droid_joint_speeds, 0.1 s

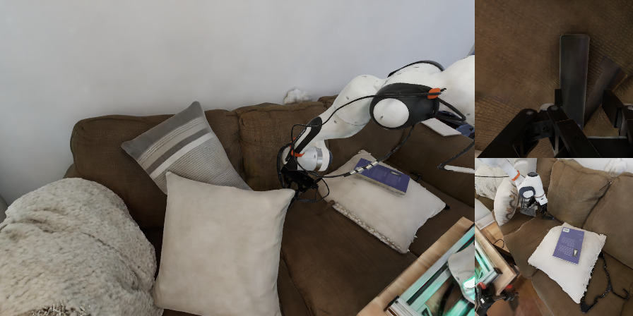R joints 18 67 -14 -95 43 160 39, 623 16 105, 7 3 -100, 92 38 8, 46. Camera 67 704 859, 69 -44 -57, -51 -86 5

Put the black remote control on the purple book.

[-0.01, 0.00, 0.01, 0.00, -0.02, 0.01, 0.01, 0.48]
